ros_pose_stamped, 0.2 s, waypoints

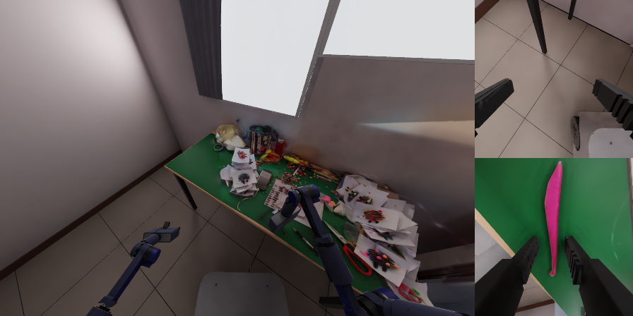R 436 -196 13, -1 0 -100, 52 -85 0, 27. L 463 437 -138, 56 1 -83, 1 -100 0, 82. Base. Camera 176 0 746, 72 3 -69, 2 -100 -2
right_pose: {position: {x: 0.4360, y: -0.1961, z: 0.0128}, orientation: {x: 0.962, y: 0.272, z: -0.004, w: 0.001}}
right_gripper: {position: 0.0275}
left_pose: {position: {x: 0.4629, y: 0.4369, z: -0.1383}, orientation: {x: -0.956, y: -0.007, z: -0.295, w: 0.001}}
left_gripper: {position: 0.0820}
base: {forward: 0.0000, left: 0.0000, turn_left: 0.000}

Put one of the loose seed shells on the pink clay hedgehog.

right_pose: {position: {x: 0.4349, y: -0.1975, z: 0.0258}, orientation: {x: 0.962, y: 0.274, z: -0.004, w: -0.004}}
right_gripper: {position: 0.0276}
left_pose: {position: {x: 0.4630, y: 0.4368, z: -0.1383}, orientation: {x: -0.955, y: -0.007, z: -0.296, w: 0.000}}
